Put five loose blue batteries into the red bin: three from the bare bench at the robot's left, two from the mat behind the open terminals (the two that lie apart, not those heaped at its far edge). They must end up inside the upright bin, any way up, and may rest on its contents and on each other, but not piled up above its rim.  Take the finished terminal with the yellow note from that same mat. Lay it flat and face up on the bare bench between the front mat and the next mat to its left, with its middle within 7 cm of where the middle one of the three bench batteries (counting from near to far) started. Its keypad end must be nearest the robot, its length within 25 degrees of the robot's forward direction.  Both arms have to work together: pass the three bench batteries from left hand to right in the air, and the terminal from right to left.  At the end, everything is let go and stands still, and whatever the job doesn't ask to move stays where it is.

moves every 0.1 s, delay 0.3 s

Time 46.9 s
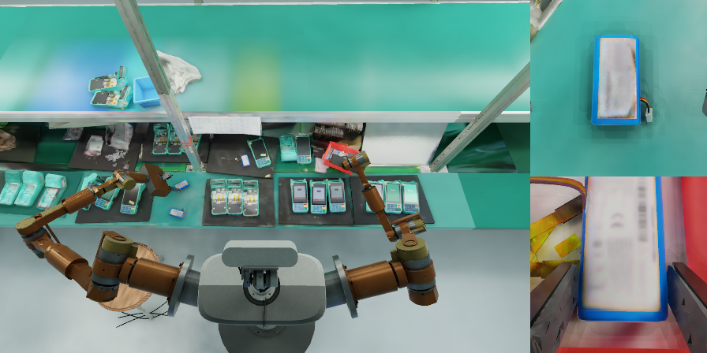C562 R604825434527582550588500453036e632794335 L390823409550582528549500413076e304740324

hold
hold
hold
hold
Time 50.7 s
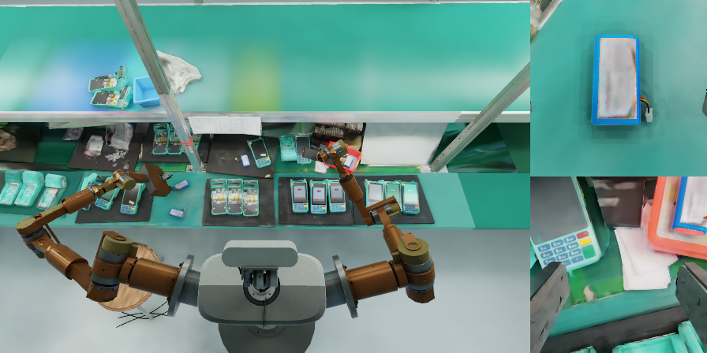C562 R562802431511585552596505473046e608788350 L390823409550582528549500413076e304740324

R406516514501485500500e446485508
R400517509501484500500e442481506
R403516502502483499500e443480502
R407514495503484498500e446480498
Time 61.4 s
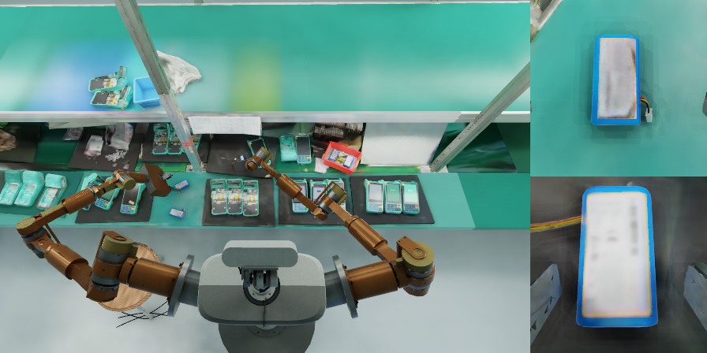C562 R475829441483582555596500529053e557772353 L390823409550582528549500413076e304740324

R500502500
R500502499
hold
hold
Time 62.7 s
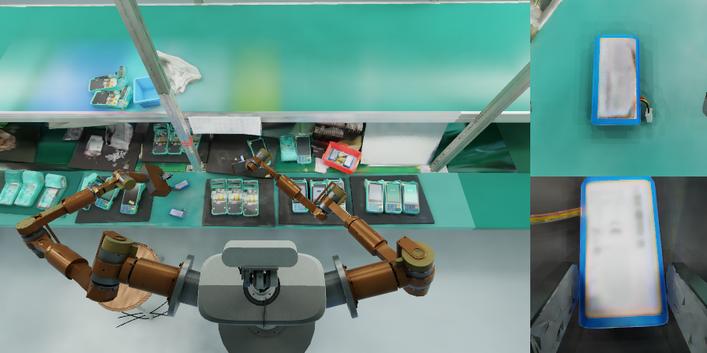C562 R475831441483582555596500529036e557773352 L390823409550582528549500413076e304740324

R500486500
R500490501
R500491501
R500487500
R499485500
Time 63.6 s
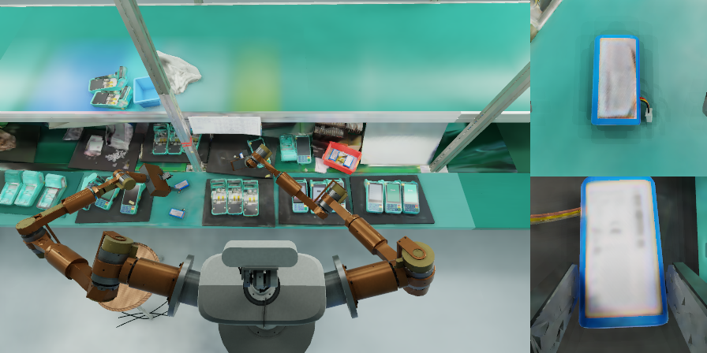C562 R475823440484582554596500529036e557771354 L390823409550582528549500413076e304740324

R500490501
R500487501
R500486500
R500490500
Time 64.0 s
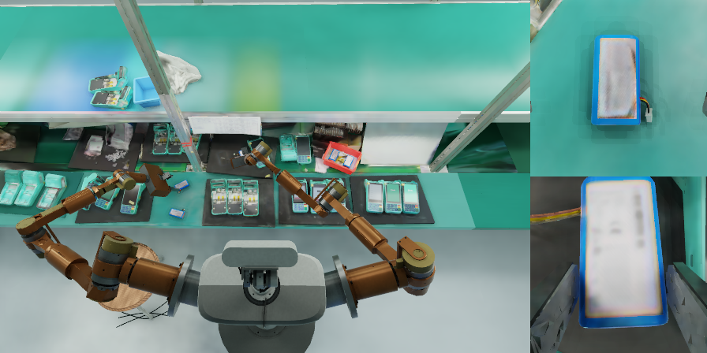C562 R475818440484582554596500529036e557770355 L390823409550582528549500413076e304740324

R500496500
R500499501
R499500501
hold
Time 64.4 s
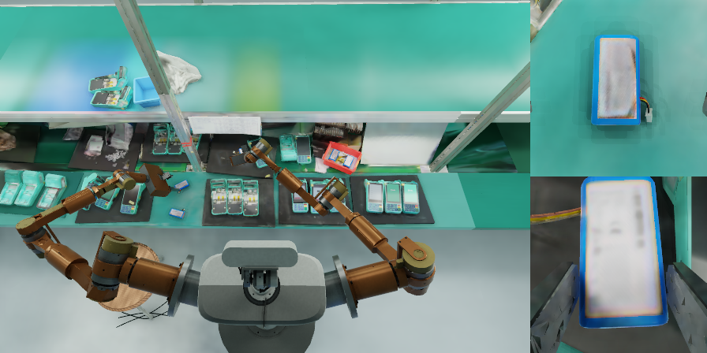C562 R475813440483582554596500529036e557769356 L390823409550582528549500413076e304740324

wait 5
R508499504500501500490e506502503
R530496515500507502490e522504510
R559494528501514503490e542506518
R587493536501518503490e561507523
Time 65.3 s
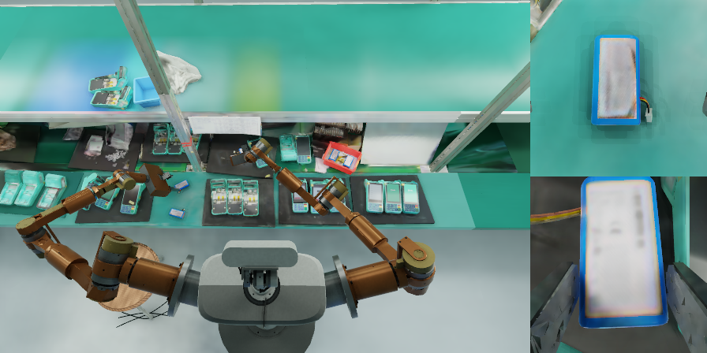C562 R475813440483583554596501529036e559769357 L390823409550582528549500413076e304740324

R608496533500521503490e577507523
R621499523500523503490e589504518
R631501511500524501490e598501511
R633504498499523499490e598495503
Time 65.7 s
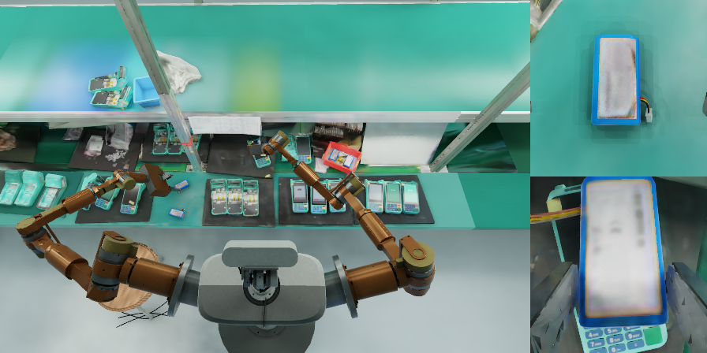C562 R503809451491581558600505508036e578770363 L390823409550582528549500413076e304740324

R627506485498521497490e595491494
R616507476498519496490e586488488
R596507470498516495490e571488484
R574505473498512496490e553488485
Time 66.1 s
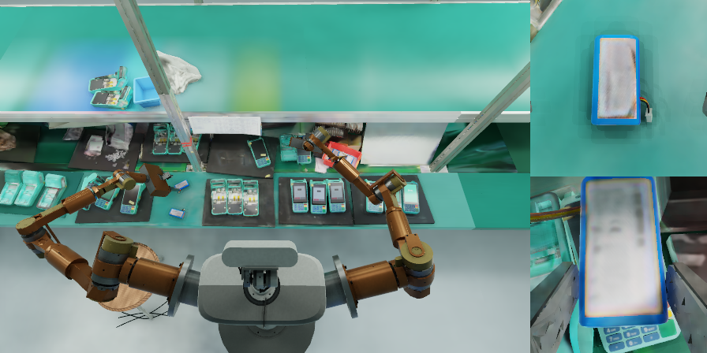C562 R556810452510582557596507474036e617770366 L390823409550582528549500413076e304740324

R544503483499507498490e532492490
R517501493e512497496
R503500499
hold
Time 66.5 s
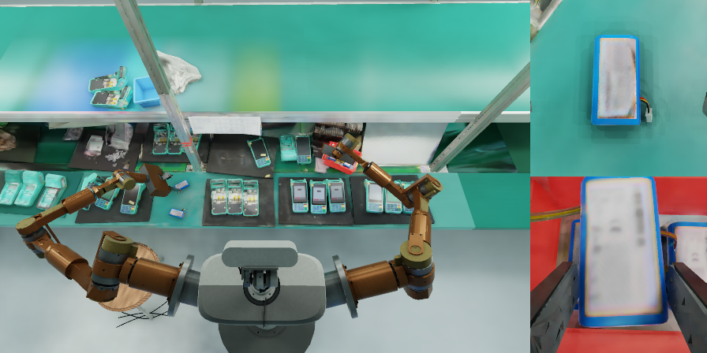C562 R593813440527582550588500453036e644766361 L390823409550582528549500413076e304740324

hold
hold
R500504500 L501505501500500500478
R500507500 L501510501500500500478
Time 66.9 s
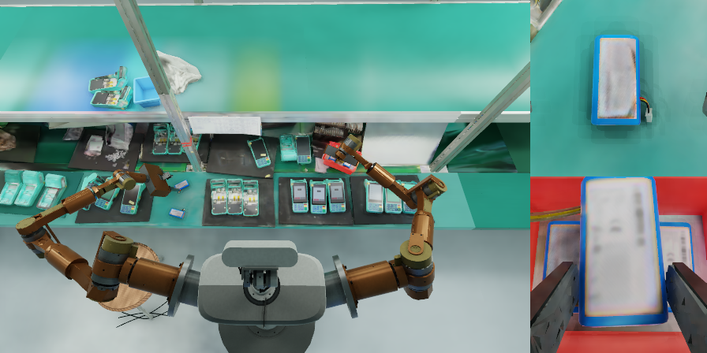C562 R596813439527582550588500452036e647765360 L390823409550582528549500413076e305740324

R500506500 L500509501500500500493
R500506500e495512494 L500508501
R500506500e494513493 L500509501
R500507498 L500508501
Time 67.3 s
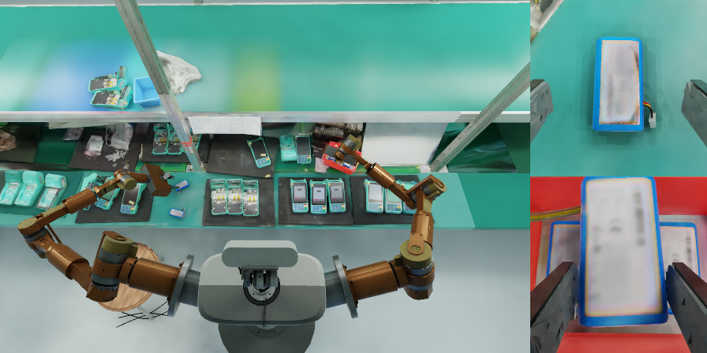C562 R595814439527582550588500453036e647766359 L391824410550582529550500413056e305741325

R500505499 L500507501
R500504500 L501506500
R500504500 L500506500
R500504500500500499490e495509495 L500506500
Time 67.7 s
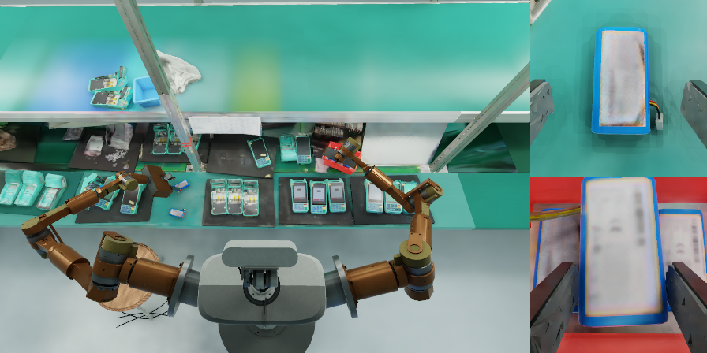C562 R595817439527582550588500452036e645770357 L391828410550582529550500413056e306743325

R499504500e494510494 L500505501
R499504499 L501504501
R500503500 L500504500
L500503500
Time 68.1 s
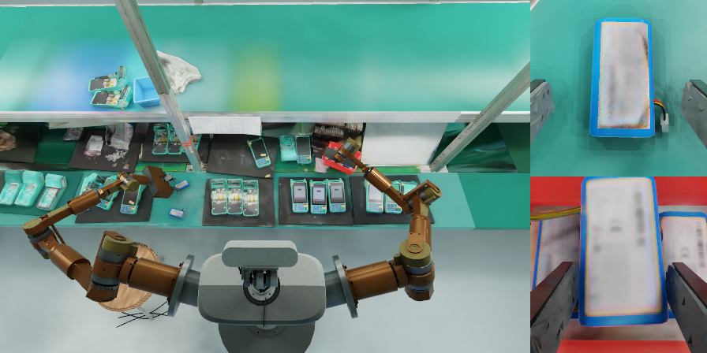C562 R595818439527582550588500452036e644771356 L391830410550582529550500413056e306744325

R500501500 L500502500
R500502500 L500502500
R500502500e498506495 L500503500
R500502500e497507495 L500503500
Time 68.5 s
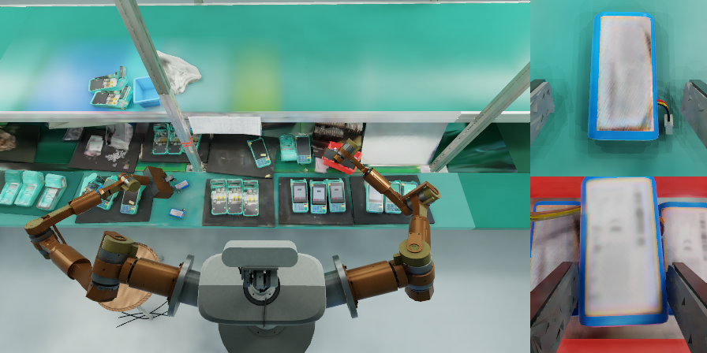C562 R595819439528582550588500452036e644773355 L391831410550582529550500413056e307745325

R500502499 L500503500
R500502499 L500502500
L500502500
R500502500 L500503500
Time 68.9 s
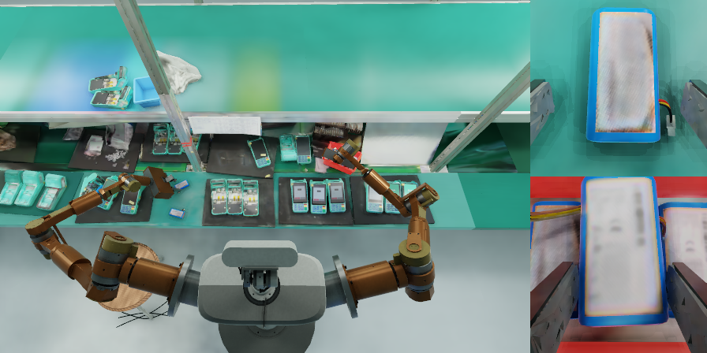C562 R595820439528582550588500452036e643774355 L391832410550582529550500413056e307746325

L499503500
R500501500 L500502500
R499501500 L500502500
R499502500 L500503500
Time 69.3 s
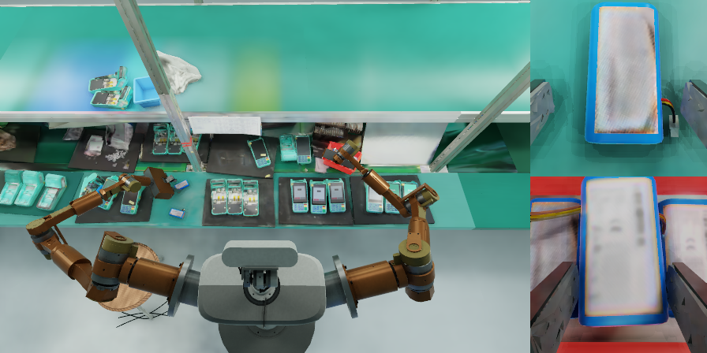C562 R595820439528582550588500452036e643775354 L391833411550582529550500413056e307746325

L500502500
Re498505496
Re498505496
hold
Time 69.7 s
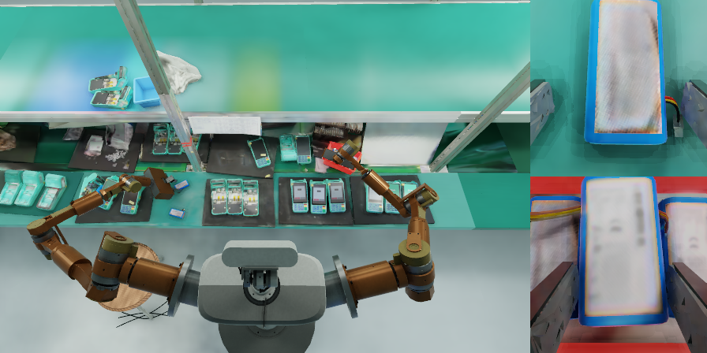C562 R595821439528582550588500452036e642775354 L391834411550582529550500413056e308747325

hold
hold
hold
hold
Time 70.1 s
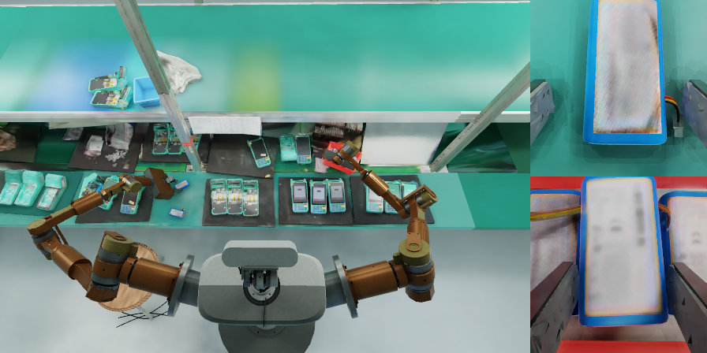C562 R595822439528582550588499452036e642776353 L391834410550582529550500413056e308747325

hold
hold
R500500500501500500514 L500500500500500500472
R500501500501500500510 L500500500500500500472
L500500500500500500490
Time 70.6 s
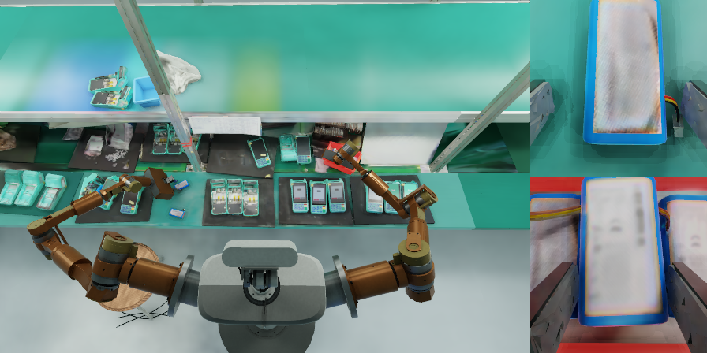C562 R595821439528582550588500452036e642776353 L391834410550582529550500413056e308747325

L500500500500500500492
L500500500500500500492
L500500500500500500492
R500497500 L500494500
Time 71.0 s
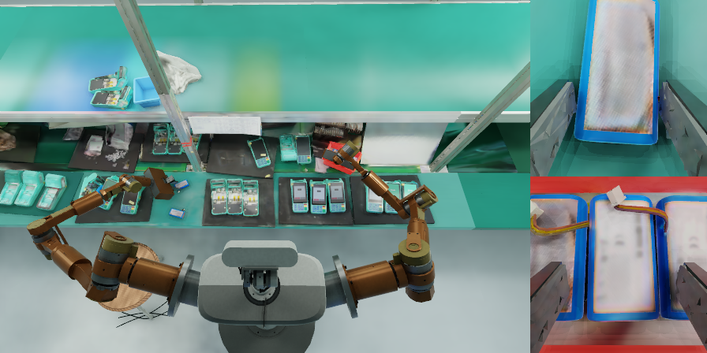C562 R595821439528582550588500452046e642776353 L391835410550582529550500413036e308747325

R500494500 L500488500
R500494500 L500486500
R500494500 L500486501
R500494500 L500486501
R500493500 L500485500
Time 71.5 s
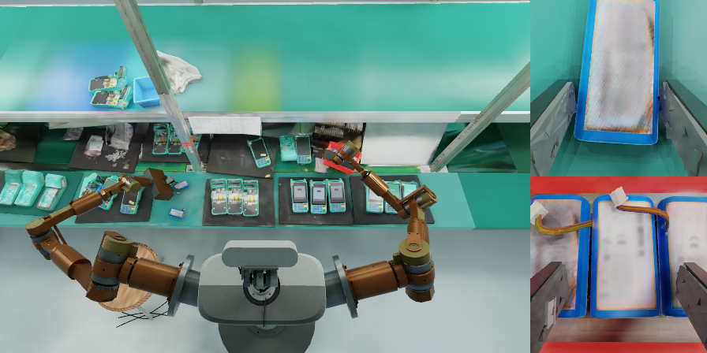C562 R595821439528582551588500452046e642776353 L391833409550582527549499413036e307745325

R500494500 L500486500
R500494501 L500486501
R500495501 L500487501
R500495500 L500488500
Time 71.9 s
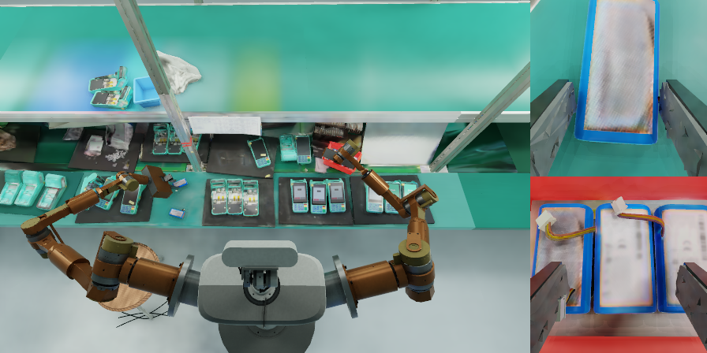C562 R595818439528582551588500452046e642775354 L391827409549582528549500413036e306742325

R500495500 L500490500
R500496500e497504498 L500491501
R500497500e496504498 L500491500
R500497500 L500492500
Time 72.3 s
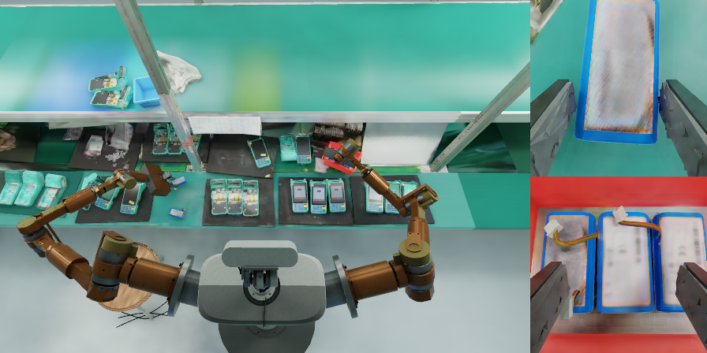C562 R595816439528582551588500452046e642775355 L391822409549582528549500413036e305740325

R500498499 L500494501
R500498500 L500494501
R500498500 L500494500
R500498500 L500495500
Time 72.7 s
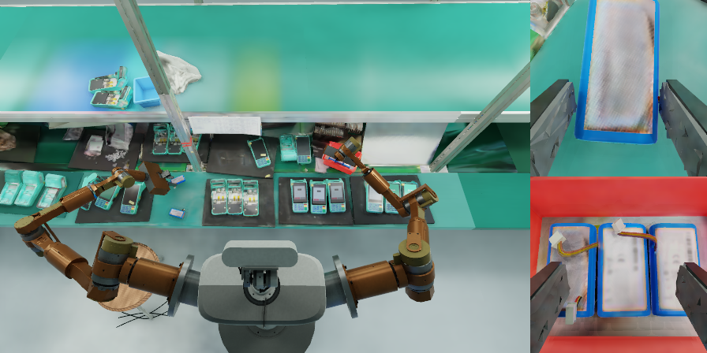C562 R595814439528581551588500452046e641775354 L391819409549582528549500413036e304738325

R500498500 L500495500
L501496500
R500498500 L500496501
Re497504498 L500496501
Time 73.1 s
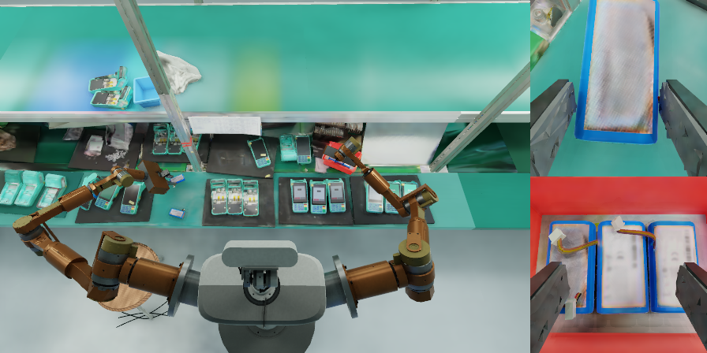C562 R595814439528582551588500452046e641775355 L391817409549582528549500413036e304737325

R500499500e496505497 L500497500
R500498500 L500497500
L500497500
L501497500
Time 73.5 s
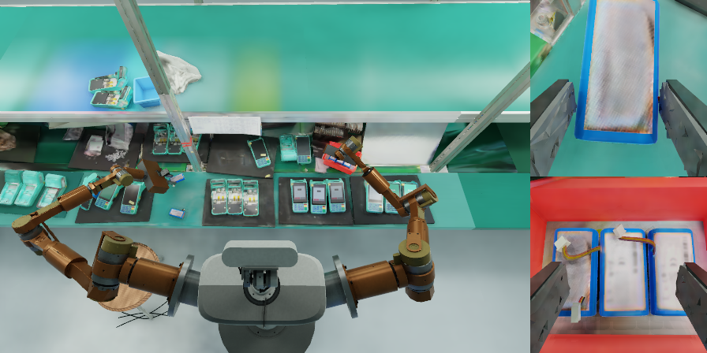C562 R595812440528581551588500452046e641775355 L391815410549582528549500413036e304736325

R500499500 L501497500
L500497500
R500499500 L500497501
L500497501
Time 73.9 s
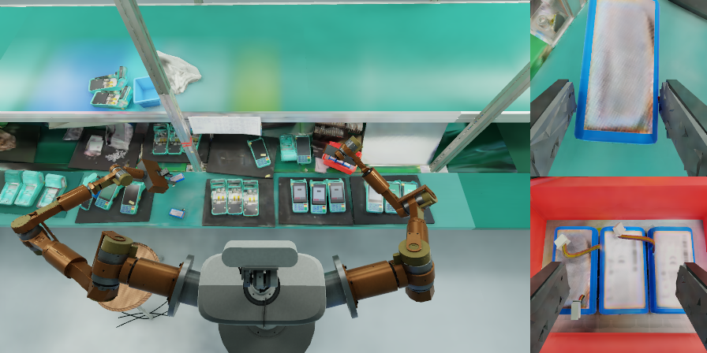C562 R595812439528581551588500452046e640776354 L391814409549582528549500413036e303736325

R500498500 L500497500
L500498500
L500498500
L500498500
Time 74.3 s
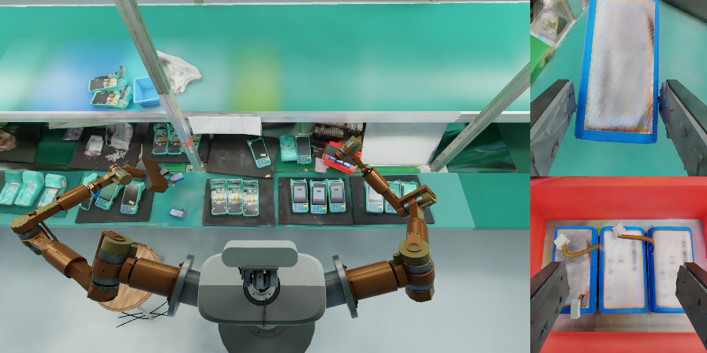C562 R595812439528581551588500452046e640776354 L391813410549582528549500413036e303735325

Re496504498
Re496504498
hold
hold
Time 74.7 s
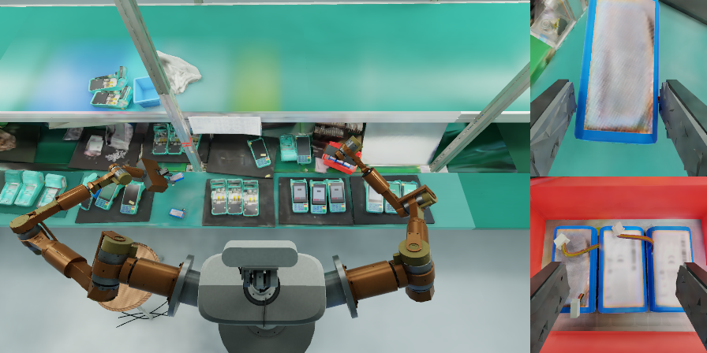C562 R595811439528581551588500452046e640776354 L391813409549582528549500413036e303735325

hold
hold
L509501500500502500490e503504505
L532505499500507499490e512514518
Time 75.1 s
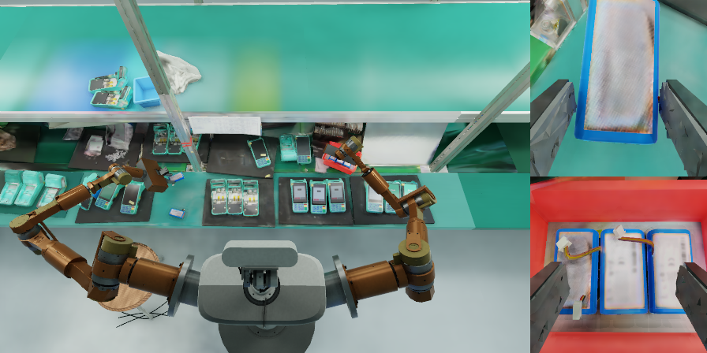C562 R595811439528581551588500452046e640776354 L391813409549582528549500413036e304736326

L563507497500513499490e525526535
L590504495501520500490e540532553
L607500490502526502490e555529566
L618492485505530504490e570521575
L615486479507532507490e580508574
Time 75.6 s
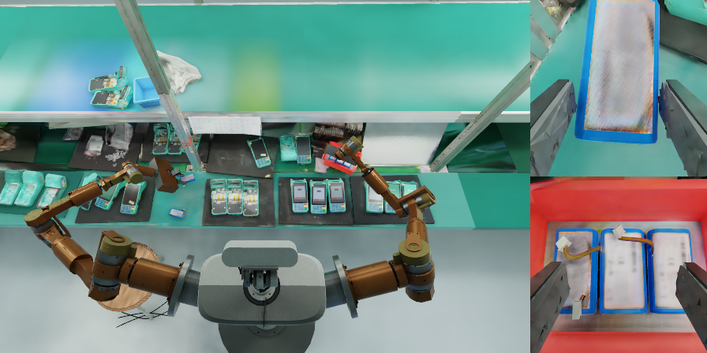C562 R595811439528581551588500452046e640776354 L409815408553582520537499407036e312742336

L608480475510532509490e587496570
L590479475512529510490e584484558
L572482476512525510490e576479545
L551484482511519508490e560479531
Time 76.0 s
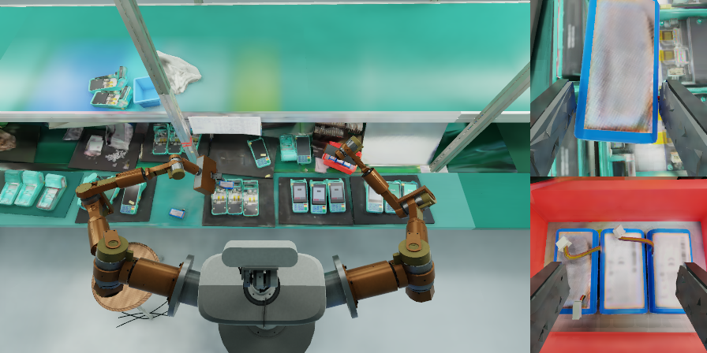C562 R595811439528581551588500452046e640776354 L457812399551586502493507401036e341749364

L529491489507512505490e536486516
L511497496503505502490e514495506
L502498499
hold
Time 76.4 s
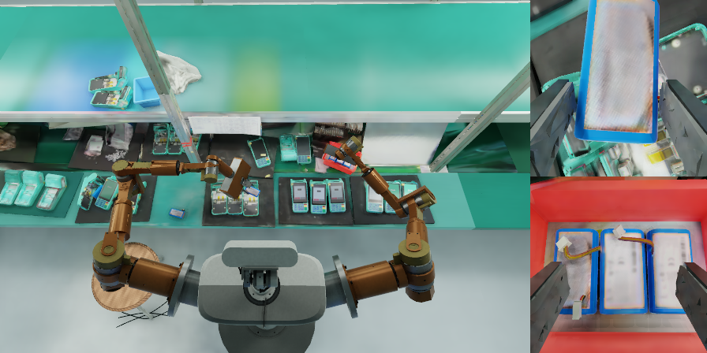C562 R595811439528581551588500452046e640776354 L483805390541591501460519411036e369743381

hold
hold
hold
hold
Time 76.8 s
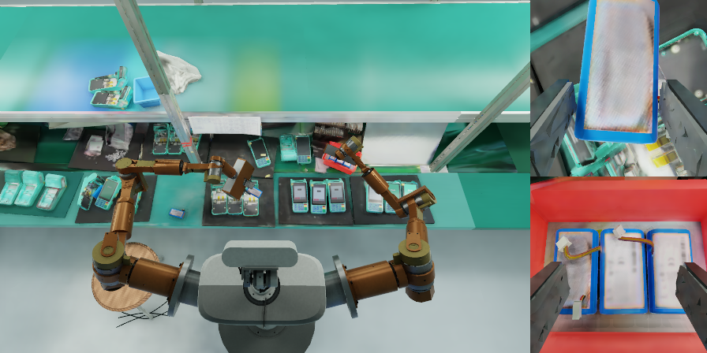C562 R595811439528581551588500452046e640776354 L485805389539592502457520412036e372741382

R483496502501493500500e497498504
R437486502505476499500e490494511
R381474492511455498500e480488520
R343468467514441497500e473483527
R332471431516434495500e469477530
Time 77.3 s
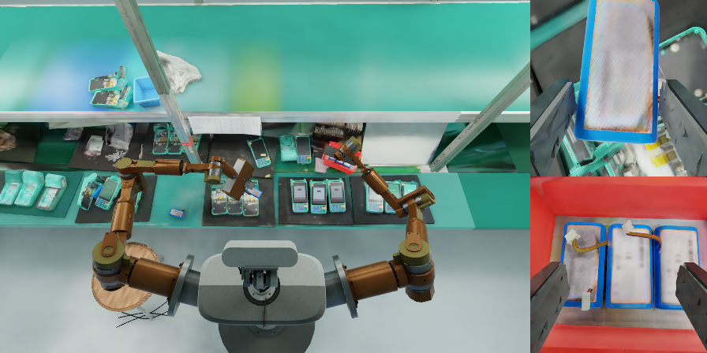C562 R589810439523581554592500461046e638775355 L485805389539592502457520412036e372741382

R405485451509461497500e482486518
R421491435508462496500e482485516
R406495397512448494500e477478521
R422500391510452496500e477478520
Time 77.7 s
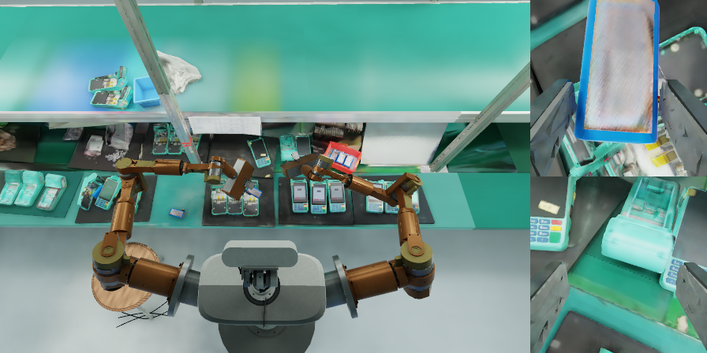C562 R527799424473568568591495541046e628769366 L485805389539592502457520412036e372741382

R462502431506471497500e486485512
R488501473502489499500e495494504
R498500496
hold
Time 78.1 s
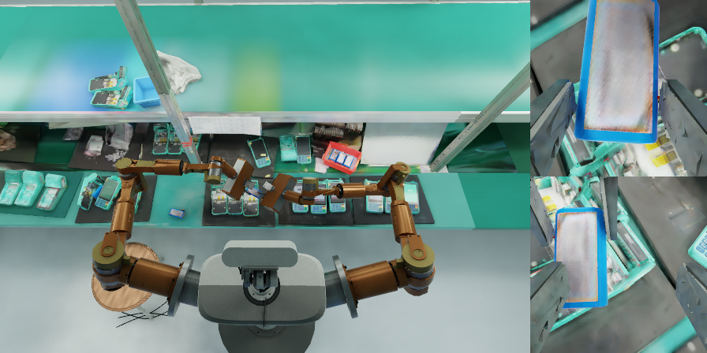C562 R495798386439563548548481585046e621762372 L485805389539592502457520412036e372741382

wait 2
L503496497500498500490
L506492494501497499490
L508484491501497499490
L508478489501497499490
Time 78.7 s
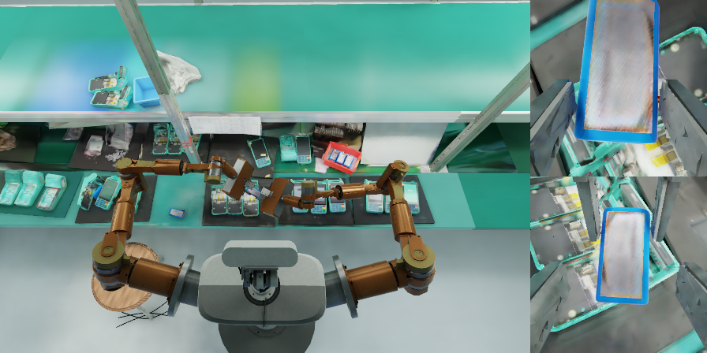C562 R493798383437563546543480588046e620761373 L484805389538592503458520411036e373741382

L504480493
L500484496
L499492498
L500498500
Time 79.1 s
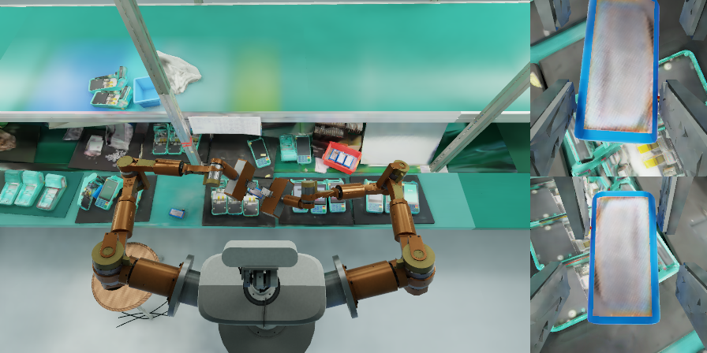C562 R493798383437563546543480588046e620761373 L487798385540592505461522410036e374739383

hold
hold
R500500500500500500481
R500500500500500500481
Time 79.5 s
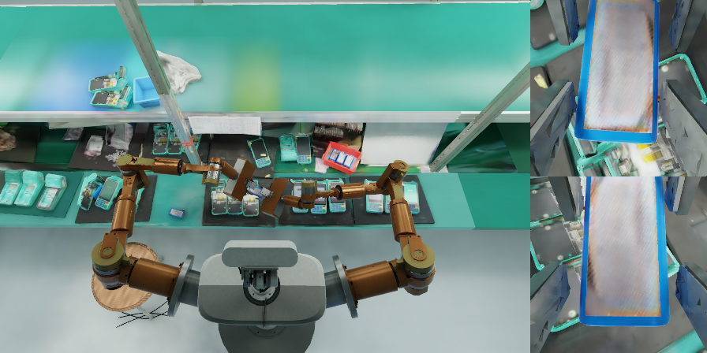C562 R493798383437563546543480588046e620761373 L487795385540591506461522411036e374738384

R500499500500500500492
R500500500500500500492
R500500500500500500492
hold
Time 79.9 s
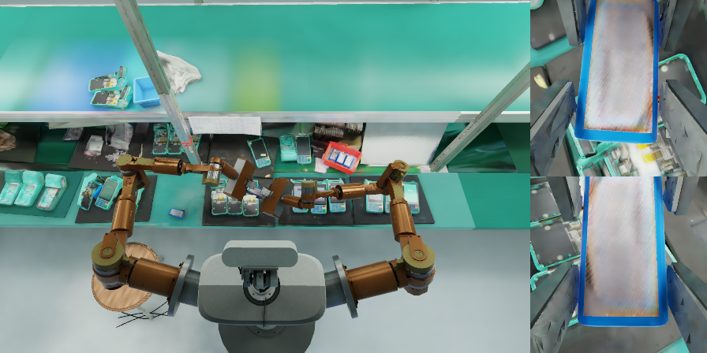C562 R493798383437563546543480588036e620760373 L487795385540592506461522411036e374737384

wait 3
L500500500500500500540
L499500500500500500540
L500500500500500500524
hold
hold
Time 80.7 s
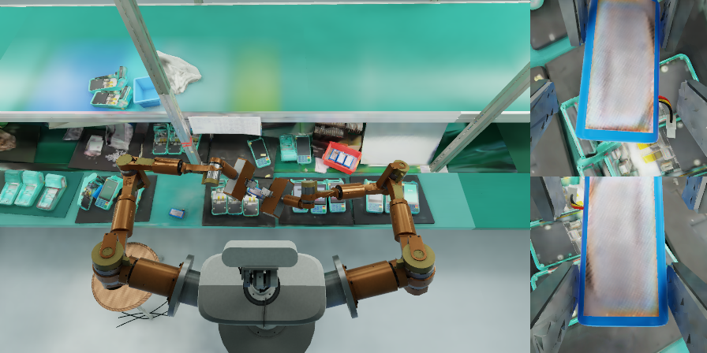C562 R493798382437563546543480588036e620760373 L487795385540591506461522411063e374737384

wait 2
L499490498
L498481495
L498476495
L498476496
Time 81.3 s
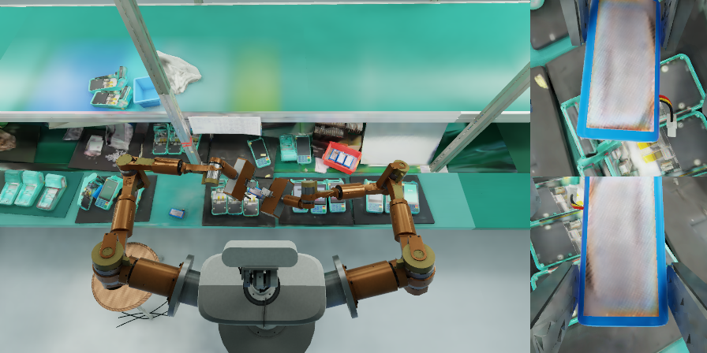C562 R493798382437563546543480588036e620760373 L487794385540591506461522410076e374737384

L499487498
L500497500
hold
hold
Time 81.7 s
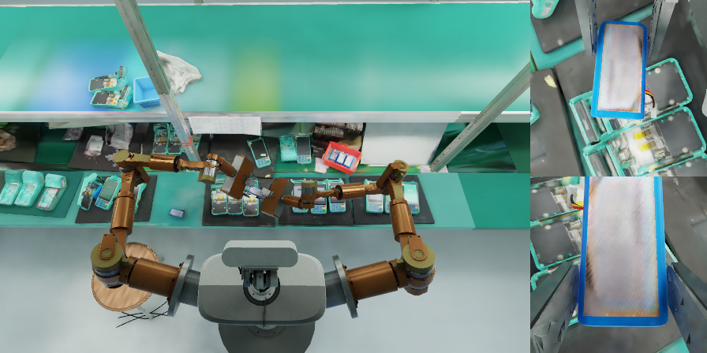C562 R493798382437563546543480588036e620760373 L487785383541591506462523411076e374732385

hold
R504498512499505501490e501503498
R518495546497519503490e505509493
R543494586494535505490e510517487
R575498607490548506490e515522482
R609508609487558506490e516525478
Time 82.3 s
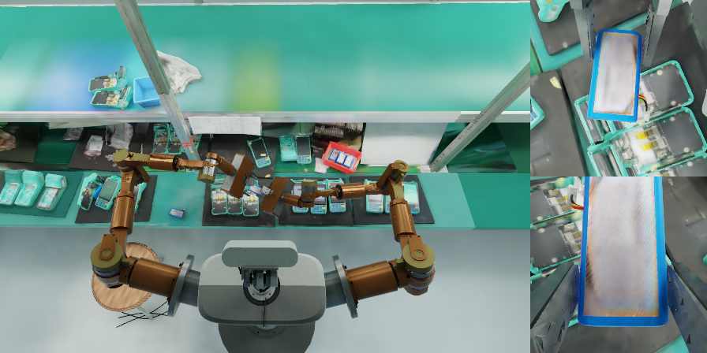C562 R495797388440563549550481585035e620762372 L487784383541591506462523411076e374732385

R637521593486562506490e518526475
R649533562485561505490e520523474
R639536531485554504490e517518477
R612532508488542502490e514514482
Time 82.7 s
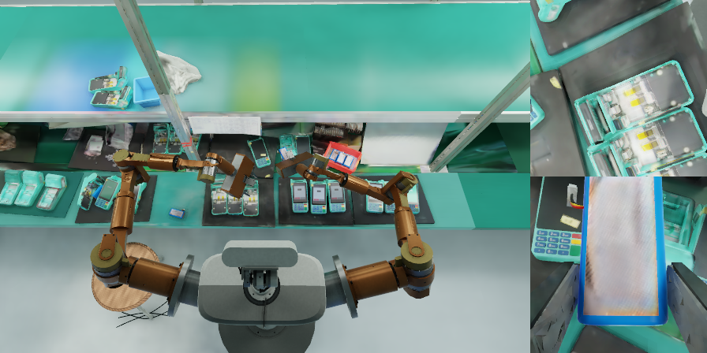C562 R533798431482569570596497528035e626770365 L487784383541591506462523411076e374732385

R568521498492525501490e508508488
R524508498497509500490e502503496
R503501500
hold
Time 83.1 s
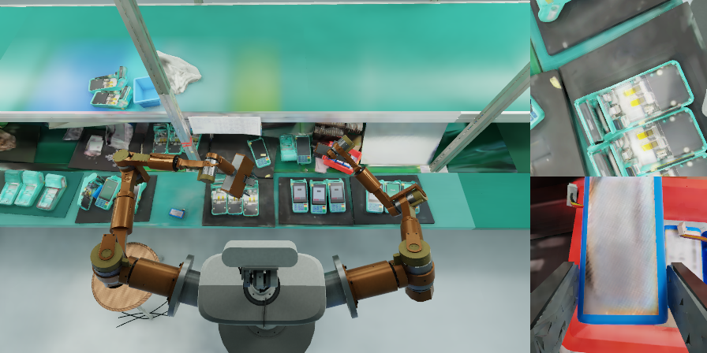C562 R587812442525581552590500457035e633777356 L487784383541591506462523411076e374732385

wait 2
L498501500499500500500e499503499
L494504502497500499500e492512495
L486508505495500498500e483524489
L477512507494500497500e475534482
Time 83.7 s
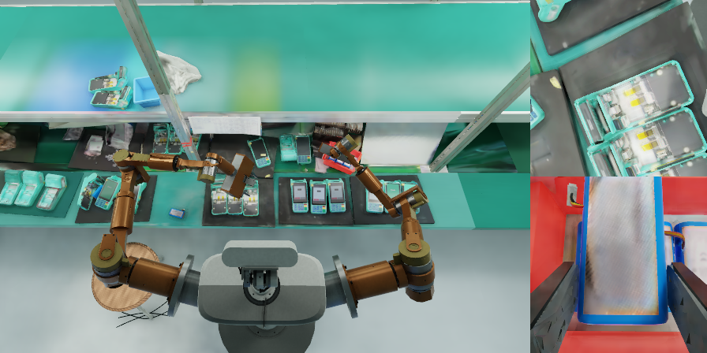C562 R590813442528582550588499452035e633778355 L487784383541591506462523411076e374733385

L468517508492500496500e468541475
L458523509491500495500e462546467
L447529509490499494500e457548457
L439533505490499494500e456546450
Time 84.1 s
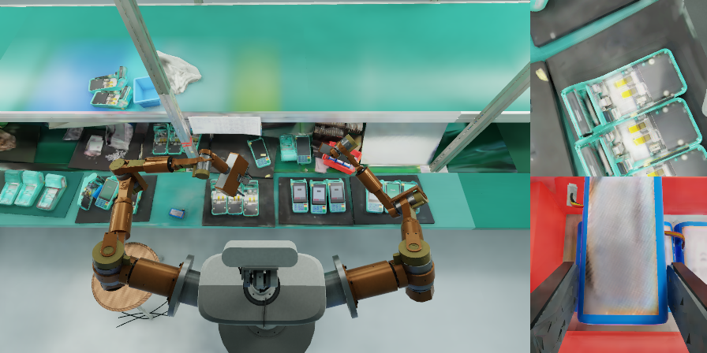C562 R590813442528582550588499452035e633778355 L479788385544590498461517410076e366743379

L430536501490498494500e455542443
L423537496491497494500e456536437
L417538490492497495500e457529433
L416536483493497495500e460521432
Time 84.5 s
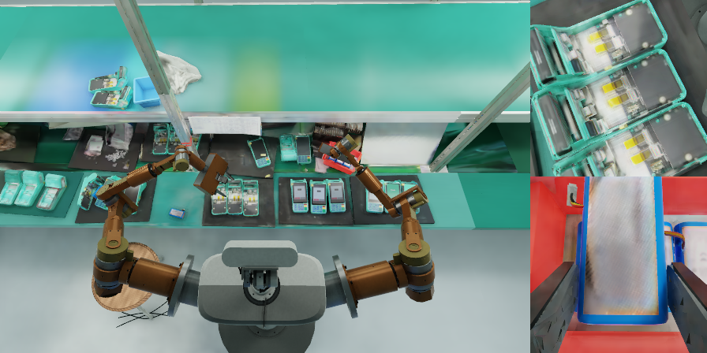C562 R590813442528582550588499452035e633778355 L456800389552585486462508408076e348762361

L417532479494496495500e463513433
L423526476496496496500e469506439
L432522474497497497500e474501446
L445515477498498498500e480497458
